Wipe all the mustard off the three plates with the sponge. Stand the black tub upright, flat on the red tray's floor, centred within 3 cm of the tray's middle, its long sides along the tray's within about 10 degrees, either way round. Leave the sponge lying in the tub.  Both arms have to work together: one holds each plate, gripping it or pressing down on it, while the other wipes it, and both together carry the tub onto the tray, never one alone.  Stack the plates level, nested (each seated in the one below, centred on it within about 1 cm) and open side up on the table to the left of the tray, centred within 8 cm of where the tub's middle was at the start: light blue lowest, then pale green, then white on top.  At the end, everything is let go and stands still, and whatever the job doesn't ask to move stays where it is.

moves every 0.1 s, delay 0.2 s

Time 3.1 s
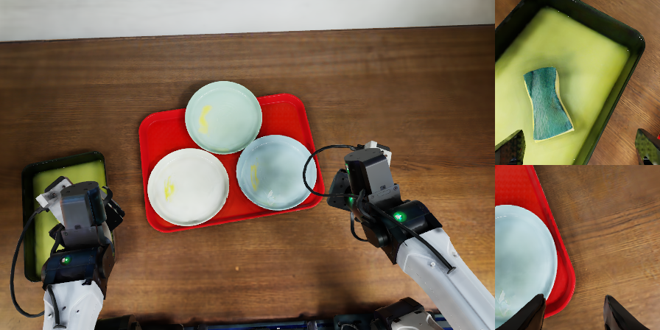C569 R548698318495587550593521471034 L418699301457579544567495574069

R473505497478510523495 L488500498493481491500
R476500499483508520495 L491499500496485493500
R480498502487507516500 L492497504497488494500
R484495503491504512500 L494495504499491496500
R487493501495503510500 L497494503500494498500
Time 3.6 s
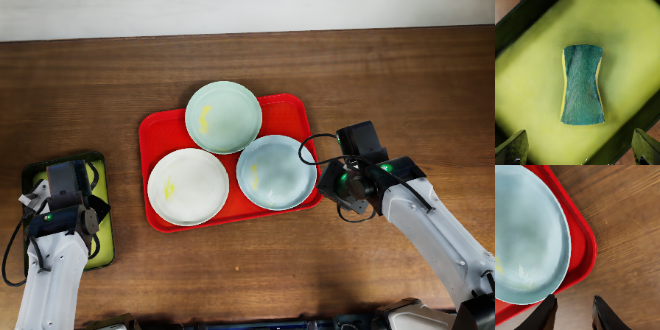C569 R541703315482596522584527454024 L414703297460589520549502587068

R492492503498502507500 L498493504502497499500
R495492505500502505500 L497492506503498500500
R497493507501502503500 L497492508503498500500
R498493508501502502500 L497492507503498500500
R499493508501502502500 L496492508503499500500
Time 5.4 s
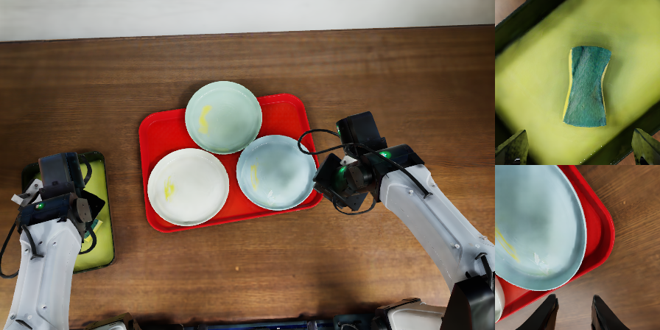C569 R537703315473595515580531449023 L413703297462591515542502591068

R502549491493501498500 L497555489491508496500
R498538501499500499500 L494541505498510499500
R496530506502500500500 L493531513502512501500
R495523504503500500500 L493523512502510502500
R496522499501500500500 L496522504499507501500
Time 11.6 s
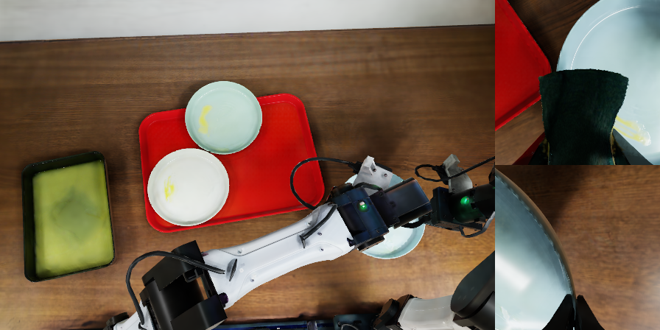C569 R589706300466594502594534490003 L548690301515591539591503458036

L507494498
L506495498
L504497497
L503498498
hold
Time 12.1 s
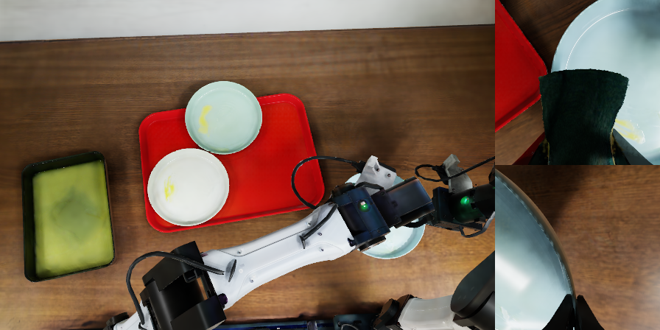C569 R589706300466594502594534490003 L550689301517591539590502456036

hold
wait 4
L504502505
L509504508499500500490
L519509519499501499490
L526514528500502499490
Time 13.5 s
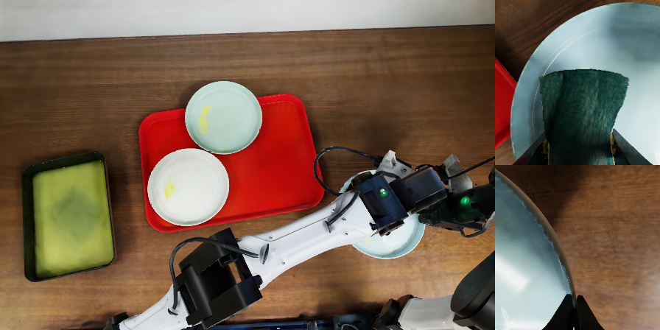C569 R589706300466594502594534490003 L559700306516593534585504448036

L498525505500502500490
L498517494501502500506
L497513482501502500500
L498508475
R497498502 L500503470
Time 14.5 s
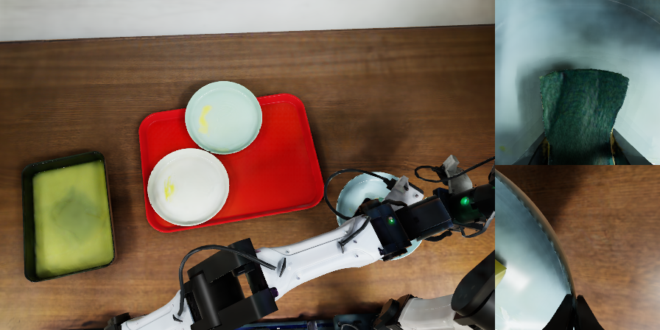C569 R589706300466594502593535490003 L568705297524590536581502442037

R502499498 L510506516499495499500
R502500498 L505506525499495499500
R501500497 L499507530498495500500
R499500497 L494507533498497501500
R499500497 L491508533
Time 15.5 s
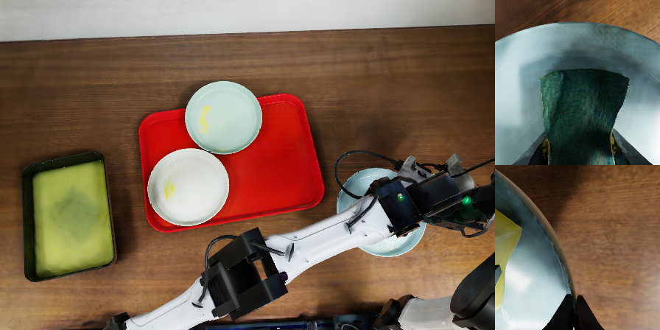C569 R590706300467594504593534488003 L571705307523591535583500445037

R500499503 L466506488500500504500
R500498504 L485506483501500501500
R500498504 L495503478501500501500
R500498504 L507503476501499500500
R499498504 L515501474500499498500
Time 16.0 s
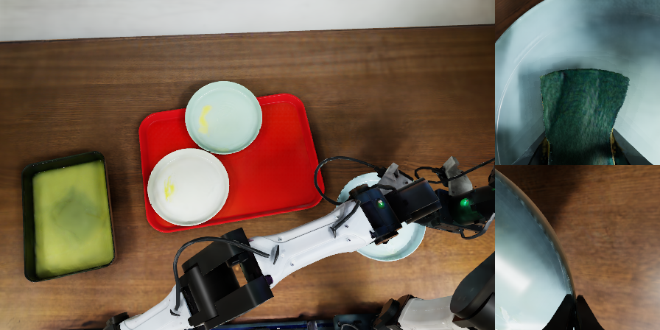C569 R590706299467595501594533490003 L562706304521591535582503443037

R499498505 L518501480499497497500
R499498504 L519502490499496497500
R502499502 L511499499499495498500
R503500500 L504495502499495499500
R501504497498500499498 L508477505501496495500
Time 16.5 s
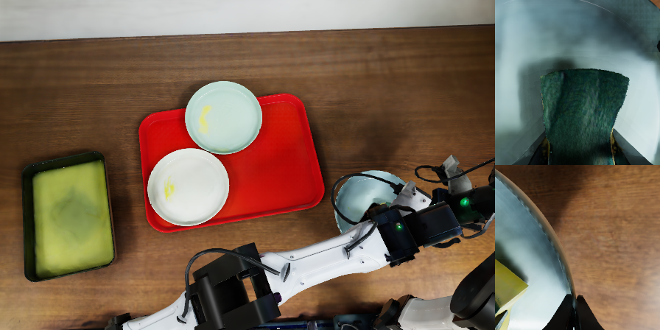C569 R589706300465594503593535490003 L569705297524590536582501442037

R499509494497500499498 L516460508503497491500
R496517489494499500498 L486459507501495497500
R492525483492499501498 L453468505498492505500
R491533480491499502498 L436477506498490507500
R493537482491499501498 L440472512500488502500
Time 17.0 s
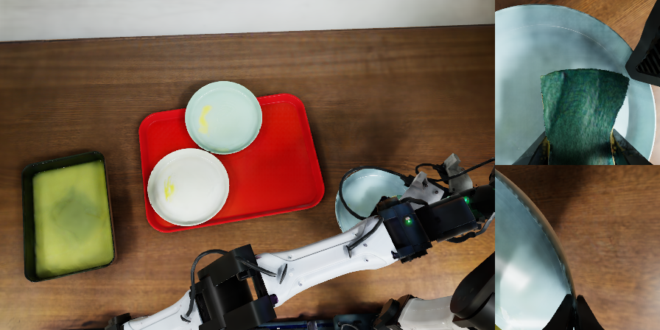C569 R589707300465594505593535489003 L567697296521591535583502444037

R498535489494499499498 L457471515502489496500
R501531494496498497498 L472475514504490494500
R502523494497498497498 L484484510503493495500
R500519492496498498498 L488488507503495497500
R498516488494498499498 L490490506502496498500
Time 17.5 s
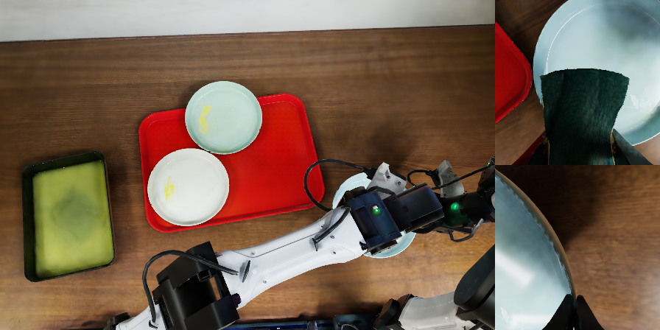C569 R590715302467594508594533489003 L553691298517592535588503452037

R497515486493498500498 L491488506503496498500
R496514485492498500498 L491488507503496497500
R496514486493498500498 L491488507503496497500
R496514486493498500498 L493488506502497498500
R496514486493498500498 L496491504502498499500
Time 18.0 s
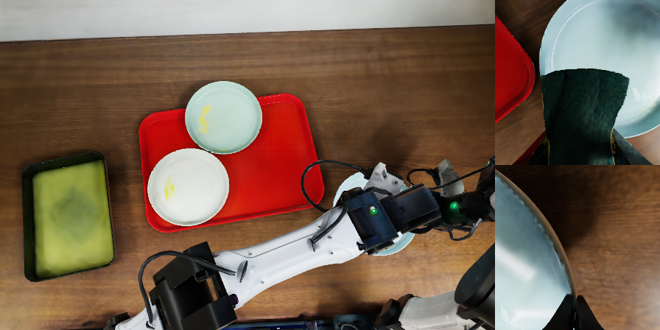C569 R590716303469595509594532490003 L552691299517592537588502453037

R497511488494498500498 L498497501
R499506492496499499498
R500503496
R500501498
hold
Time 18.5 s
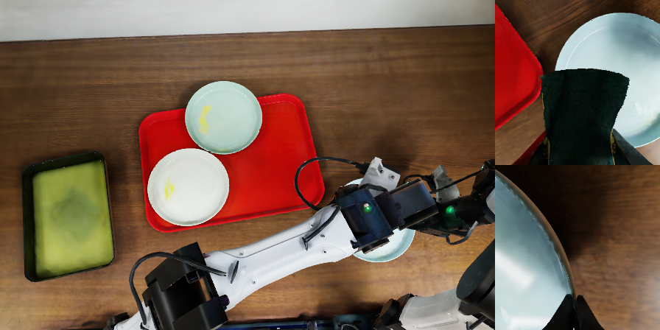C569 R589719299469595503594532489003 L551688300517591539589502455037

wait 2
R498504498499500501498
R496507496498500502498
R497511496
R498511498
R501507502501500500498
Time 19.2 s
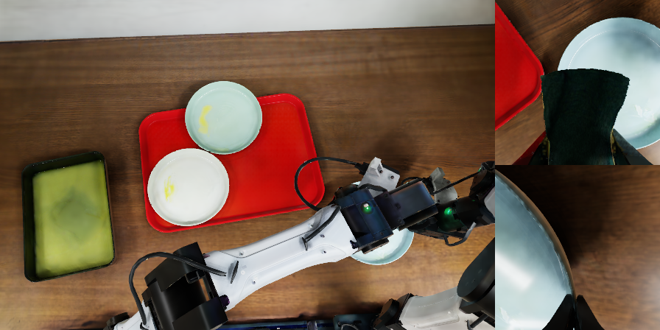C569 R589721299468595502594532488003 L550689300517591539589502455037

R502504504502500499498
R502501504
hold
hold
hold
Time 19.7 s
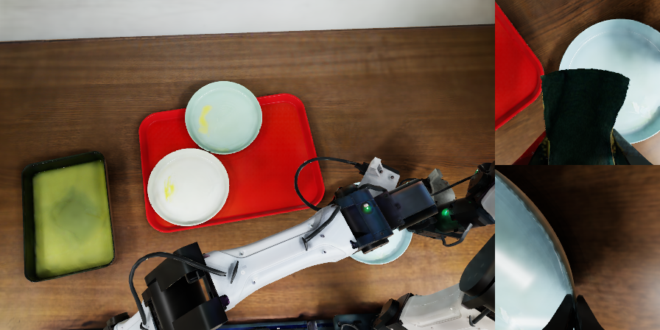C569 R589723299469595503594531489003 L550689300517591539589502455037

R499500500500500500531
R499500500500500500531
R500499500500500500519 L493500499500498500500
L485500498500497501500
R503494503502500499500 L473499496500495501500
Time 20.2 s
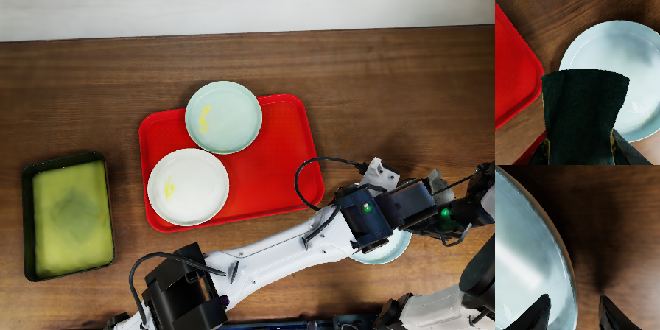C569 R589723299469595503594531489033 L550689300517591538589503455037

R505489507504500498500 L464498496500492501500
R509477514507500496500 L448497495501487500500
R513465521509500494500 L437498496501482500500
R495459524508494496500 L430498497502476499500
R473459522506488499500 L429498499503471498500
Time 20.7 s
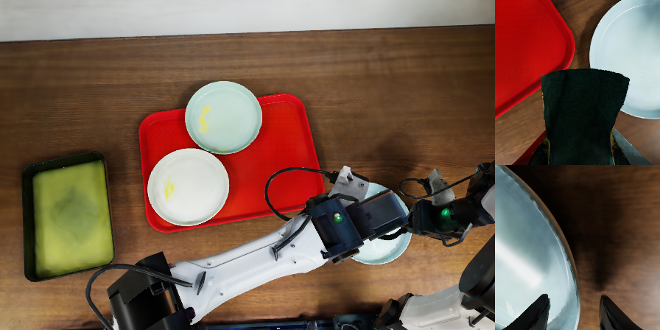C569 R590721300469595503595531489033 L531689295509592538593506464037

R452469526503487501500 L436499501503469498500
R446476534504490502500 L443500502503468497500
R444481546505498502500 L459502502503472497500
R443483553505505502500 L468504501501476498500
R443486558504509502500 L482504502501483499500
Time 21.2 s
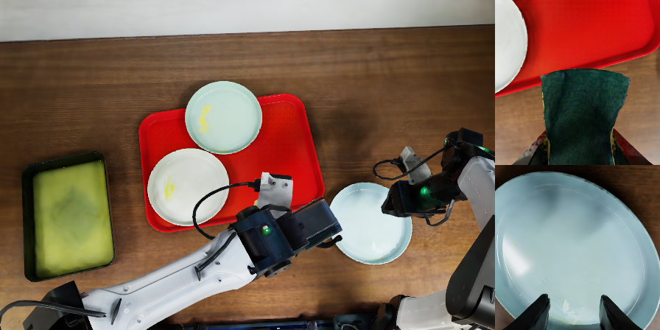C569 R573712308469595499595531509033 L507687293499591542600504495037

R444488559503512503500 L491504503501489499500
R444488561504513503500 L497504503501493500500
R443487562504513503500 L498504503500496500500
R442486560503512503496 L498504503
R442487558503512503500 L498504502
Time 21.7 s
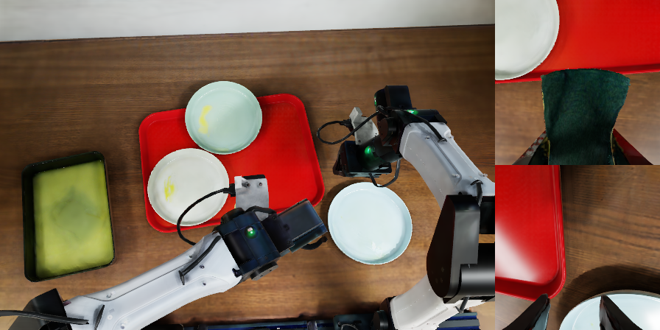C569 R546709332467594507594532510033 L501687293494590542599501512037

R446488557503512503500 L499503502
R449488555504512503500 L500503502
R461490546502512502500 L500503502
R470491536501512501500 L501503501
R479493528500510500500 L501503501
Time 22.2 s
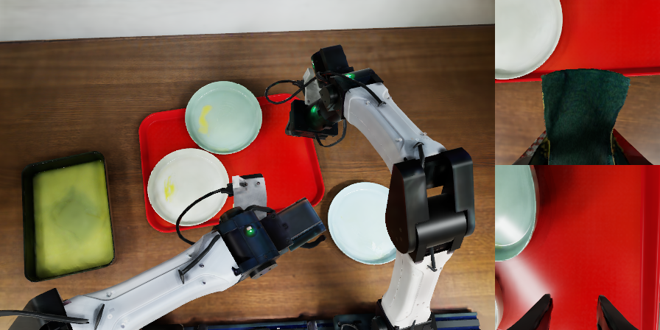C569 R523706351464592512593536504030 L500687293493590542599501514037

R482493525501508500500 L501503500
R490495517500506499500 L501503500
R497496509500505499500 L500502500
R502496506500504498500
R502496507501503498500
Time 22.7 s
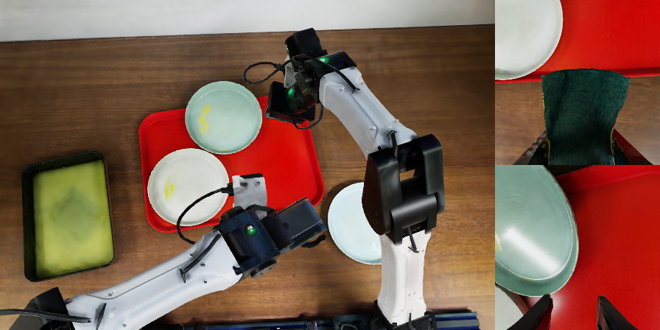C569 R514705358463592513593537497030 L500688293493590542599501514037

R502496507501503499500
R501496508502502499500
R501496507502502499500
R501497506
R502498504
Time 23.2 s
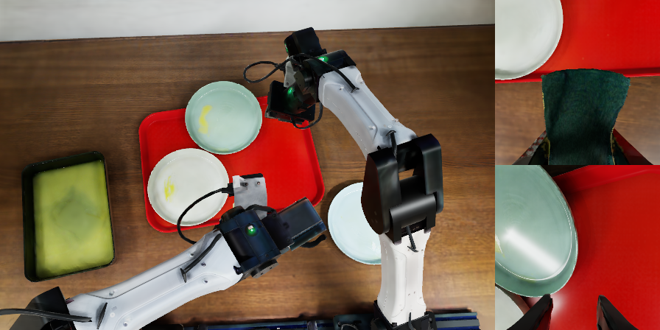C569 R514705359464592514593537495030 L500688293493590542599502514037

R501499502
hold
hold
hold
R499505498499500500500
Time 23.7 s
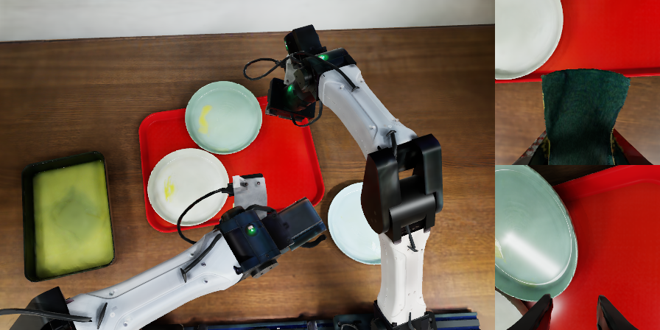C569 R514704360465592515593536494030 L500688293493590542599502514037

R498510497498500500500
R496523492496500499500
R494534488494500499500
R491540491495499499500
R489542496497499500500
R489534502500500501500
R490527504501500501500
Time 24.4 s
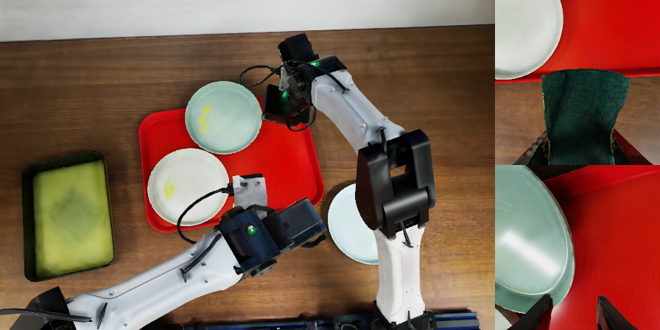C569 R511712360465593514593536494030 L500688293493590542599502514037

R492521502
R493519500500500500500
R496513499
R498507498
R500505496
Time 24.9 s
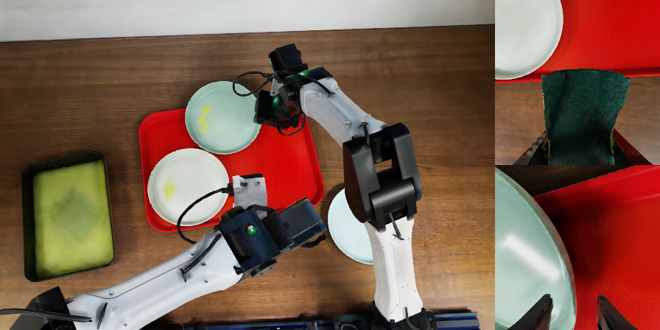C569 R507721364463592517592538495030 L500688293493590542599502514036

R500505496
R500505496
R500505496
R500505495
R500505495
R500503497
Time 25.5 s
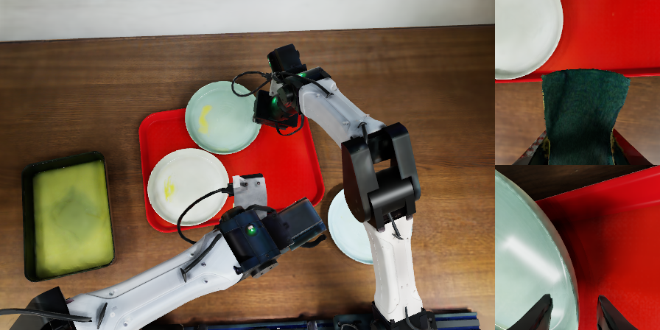C569 R507721364463591517592538495030 L500688293493590542599502514036

hold
hold
hold
R500500500500500500470
R500499500500500500470
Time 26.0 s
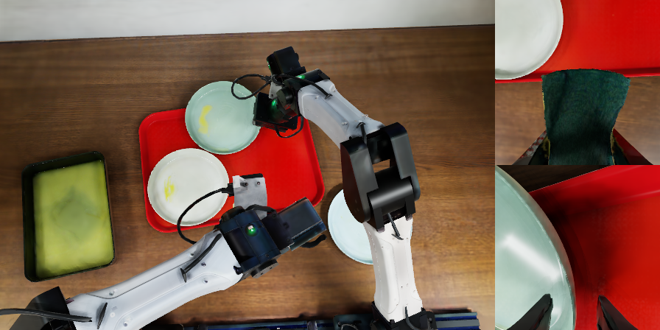C569 R507722363464592516593537495030 L500688293493590542599502514036

R500499500500500500491
hold
hold
hold
R499493503502500501497
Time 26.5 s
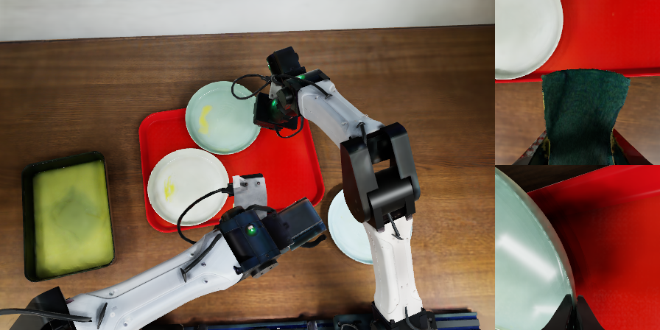C569 R507722363464592516593537495003 L500688293493590542599502514036

R499486507503500501497
R498473513505500502497
R496459520508500503497
R504448515507500503497
R514443505505501503497
R535455477498502501497 L505500501500501500500
R553459460496504501497 L510500501500503500500
R563465455498504502497 L516499502500504500500
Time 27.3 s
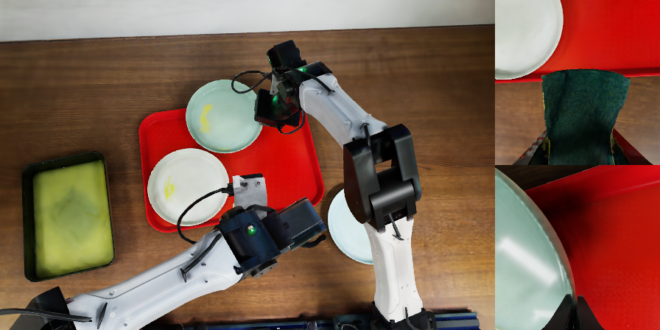C569 R509717361466593513593535493003 L500688293493590542599502514036

R561471461502503503497 L521496503501506499500
R557476463503501504497 L532492505502508497500
R555478461503500504497 L540489505502510495500
R555478462504500504497 L549489505501513495500
R555479464505499504497 L554490505501515496500
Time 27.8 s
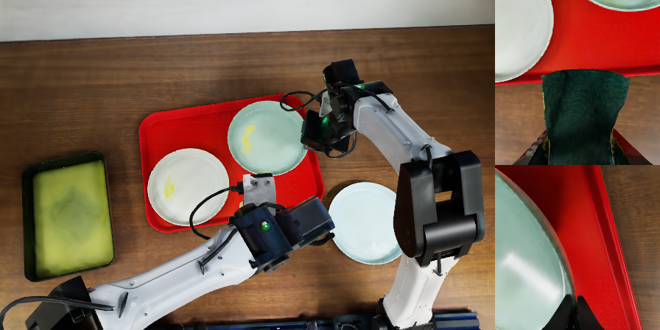C569 R535712341469595507593531481003 L505690295492591541599504511036

R556480464506499504497 L562491505501518496500
R557483463506499503497 L565491505501520496500
R558485462505499502497 L564491505500522497500
R558487461504498501497 L561490504500523498500
R555488461504496500497 L556491501500523499500
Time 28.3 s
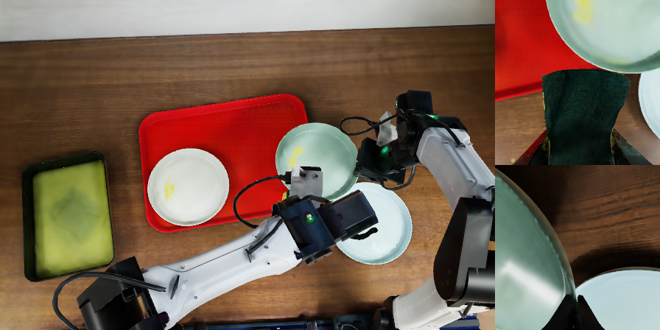C569 R562709324469595508591532474004 L525690299502590543600501493036

R551489460504494500497 L551491499499523499500
R538490464505488500497 L542492496499521499500
R529491467505483499497 L534492495499520500500
R522491474505484499497 L528492494499517500500
R521491478505487499497 L526492494500514499500
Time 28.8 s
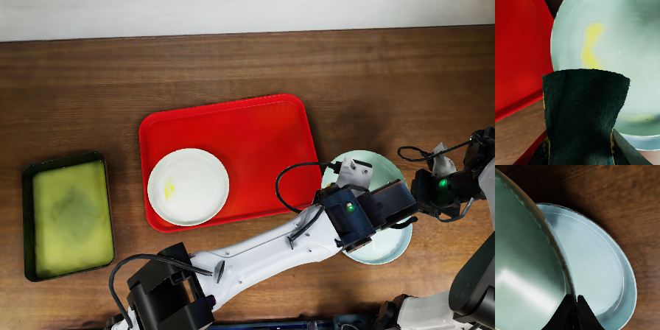C569 R583708307467594504590533471004 L543690302511590541596502470036

R513491487506488499497 L520492494500511499500
R506492493506487499497 L515492493500509499500
R501492498506490499497 L512492494499506499500
R501492499505494499497 L511492494499505498500
R501492500504497500497 L511492494499504498500
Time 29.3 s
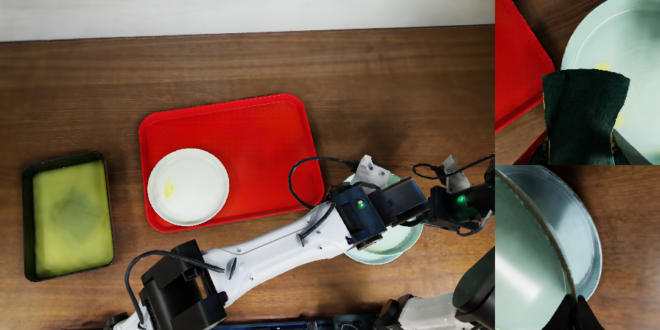C569 R589708300466594500593533485004 L547690302514591540591503460036

R501491500504498500497 L510492494500504498500
R501492500504499500497 L508493495500503498500
R501492500504499500497 L505496496
R501492501503500500497 L502498499
R500495501
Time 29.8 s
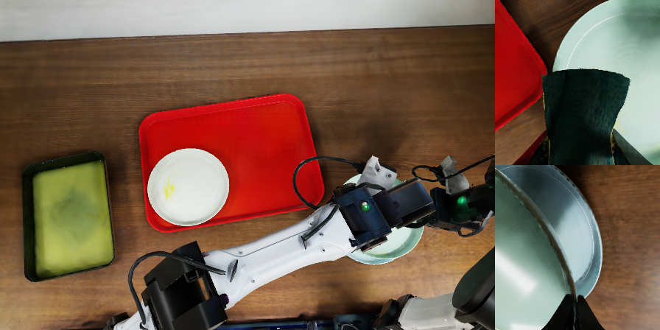C569 R589708300467594500594533489004 L550689301516591539590502456036

R500497503
R500497503
R500498503
R501498502
R501498502
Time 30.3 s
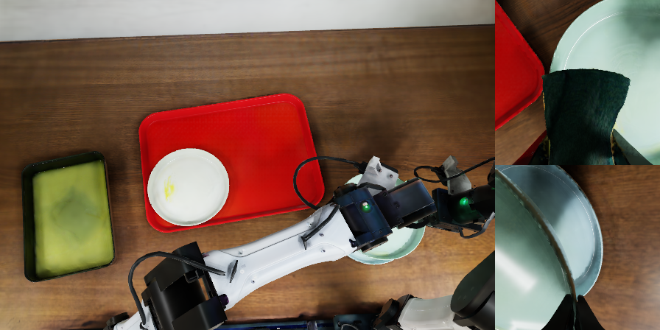C569 R589706299466594502594534489004 L550689301517591538590502456036

R501498502
R501499502
R501499502
R501499501
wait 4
L504501503
L509502505
L524504513500500498500
L534508519500500497500
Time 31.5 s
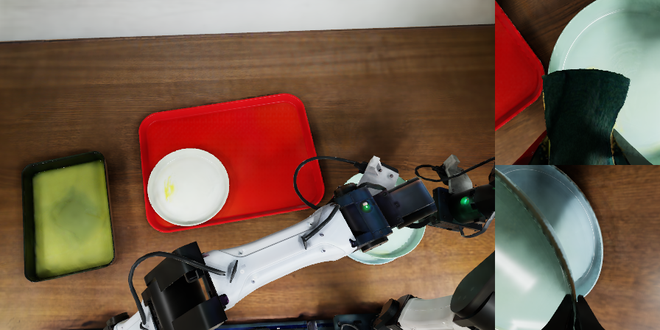C569 R589706300466594502594534489004 L552688301518590539590501456036

L540517523500500497500
L541523524499500497500
L516534512496500505500
L489543501493500512500
L482539499494500511500
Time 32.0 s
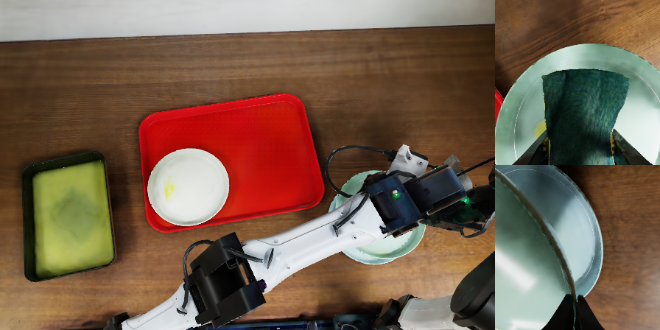C569 R589706300466594502594534489004 L568694308522589540590497456036

L489534502497500505500
L495532504498500502500
L497528504499500501500
L480519498498500504500
L459517491496499508500
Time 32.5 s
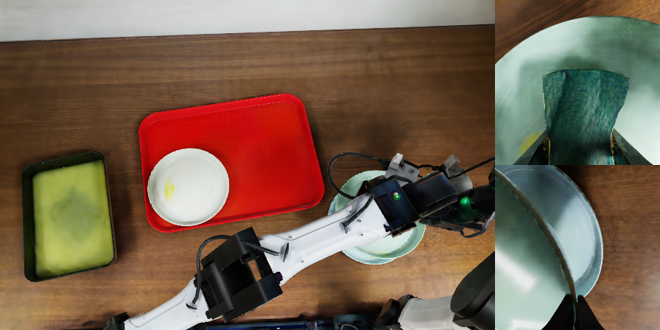C569 R589706300466594502594534489004 L566704308518591537589500455036

L467509483498501505500
R497499503 L488504480501502500500
R497499503 L503503478
R497499503 L508502472500501500500
R497499503 L518501472499500498500
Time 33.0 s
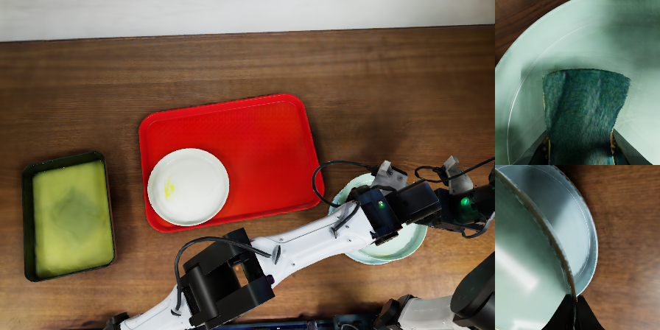C569 R590706299468595501594532489004 L562706305519590539589501454036

R497499503 L527500476499498496500
R497499503 L521502486498497498500
L509509495497496502500
R503501498499500497497 L504510509498496502500
R504501498499500497497 L509508518499496500500
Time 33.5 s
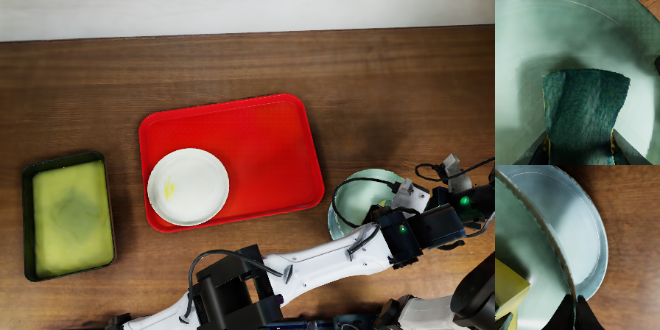C569 R588706300464593504593536490004 L570704297522590538588498453036

R503501497498499497497 L504509525498496500500
R503502497498499498497 L495511531497495502500
R503502497 L489511532497497503500
R502502498 L489511530498499504500
R501501499 L482513517498501507500
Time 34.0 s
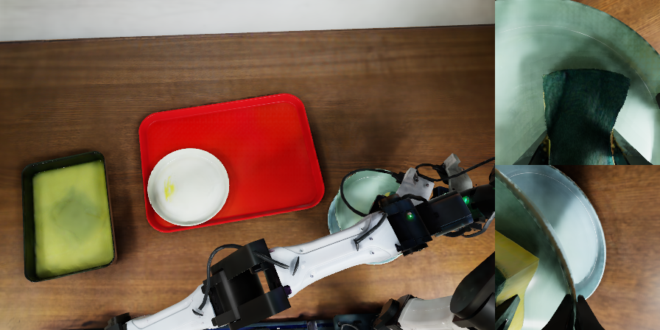C569 R589706300466594504593535489004 L573704303522590538590496456036

L476514506497503508500
L465515496496502509500
L453513491495501510500
R498500502 L459509486497501507500
R497499503 L472507483499501503500
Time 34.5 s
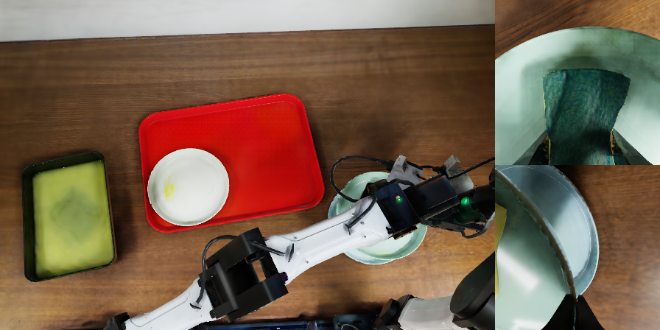C569 R590706299469595501594531489004 L566706307518591537589500455036

R497499503 L492505478500502500500
R497499503 L503503475500502500500
R497499502 L515502473500501499500
R497500502 L522502472500500498500
R497500502 L516497481499498498500
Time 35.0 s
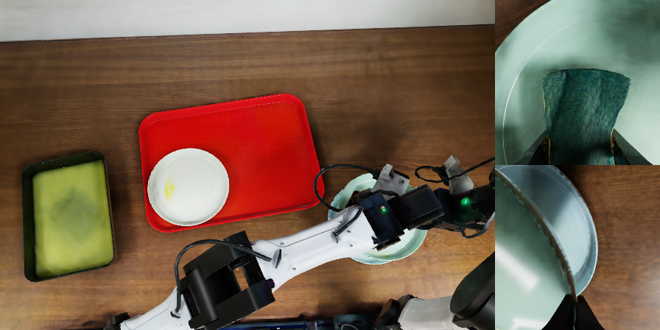C569 R590706299468595501594532490004 L563706302520590539589500454036

L506496491498496499500
R500507494 L505482503500495497500
R499511491496500499497 L513467508502496493500
R495519485493500501497 L488464508501496498500
R491528480491500502497 L457471507498495507500
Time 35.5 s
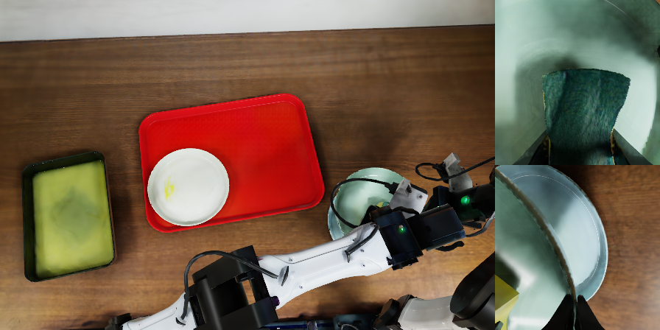C569 R589705301465593505593536491004 L569700296524589538588496453036

R494531485494500501497 L442479507497496509500
R500529493498500498497 L444474513500496504500
R504520497499500497497 L460474513502499500500
R502514495498500497497 L476479510503502498500
R500511492497500498497 L487488506502503499500
